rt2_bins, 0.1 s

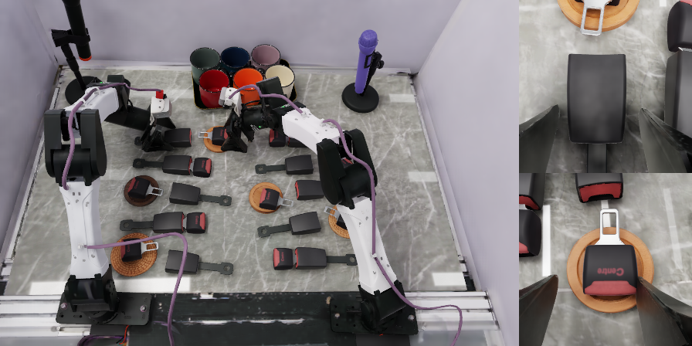R 471 63 44, 2 88 -47, 100 -4 -2, 74. L 471 216 29, 8 -87 -49, -100 -9 0, 74. Camera -165 12 963, 49 -4 -87, 2 -100 6

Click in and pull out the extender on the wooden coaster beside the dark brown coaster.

0 128 128 128 128 128 128 43 128 128 128 128 128 128 43
